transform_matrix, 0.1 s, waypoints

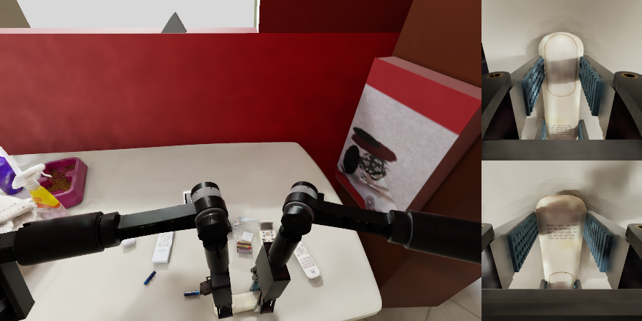R 360 -41 20, -4 18 -98, -99 -17 1, 43. L 345 47 30, 0 -1 -100, 99 16 0, 35. Base. Camera 108 1 730, 77 0 -64, 0 -100 0
right matrix: 0.163 -0.986 -0.038 0.360 -0.968 -0.168 0.184 -0.041 -0.188 0.007 -0.982 0.020; gripper: 0.043
left matrix: -0.163 0.987 -0.002 0.345 0.987 0.163 -0.011 0.047 -0.010 -0.004 -1.000 0.030; gripper: 0.035
base: 0.000 0.000 0.000

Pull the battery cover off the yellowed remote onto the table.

right matrix: 0.168 -0.985 -0.033 0.360 -0.965 -0.171 0.198 -0.042 -0.201 -0.001 -0.980 0.020; gripper: 0.000
left matrix: -0.169 0.986 -0.005 0.345 0.986 0.169 -0.010 0.047 -0.009 -0.007 -1.000 0.030
base: 0.000 0.000 -0.001
